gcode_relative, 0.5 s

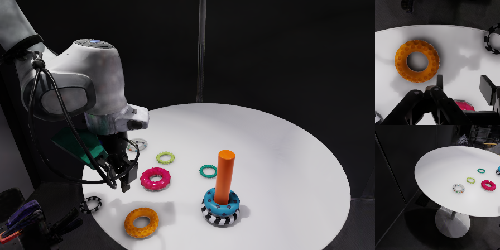R 380 -24 110, 0 2 -100, -14 99 2, 53. Camera 178 -487 542, 61 63 -49, 72 -69 0

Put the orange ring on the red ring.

G91 G1 X1.6 Y-10.6 Z-34.4 A-0.4 B0.0 C0.4 S52.4
